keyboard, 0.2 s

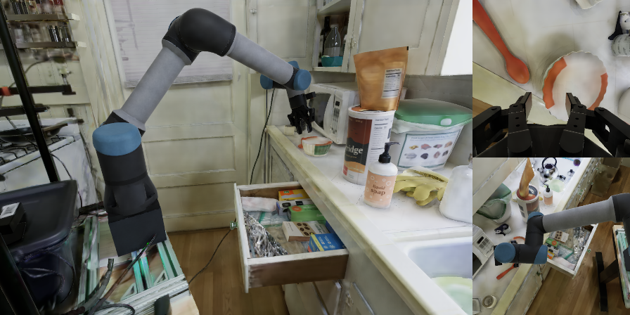R 301 286 1027, 22 94 -26, 61 -34 -72, 45. Camera 384, -1 37 93, 100 4 0

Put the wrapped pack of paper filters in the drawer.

> d1 f1
